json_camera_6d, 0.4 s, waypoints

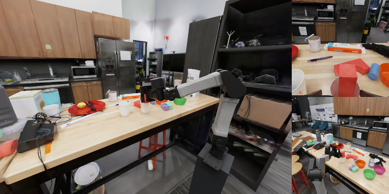R 3 10 740, -42 -14 89, 90 -17 40, 74. Camera 389, 2 -94 -34
{"arm": {"position": [0.003, 0.010, 0.740], "rotation": [-0.093, -0.976, -0.199, 0.901, -0.168, 0.401], "gripper": 0.074}}

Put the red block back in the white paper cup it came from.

{"arm": {"position": [0.033, -0.013, 0.689], "rotation": [-0.121, -0.987, -0.108, 0.908, -0.154, 0.390], "gripper": 0.074}}
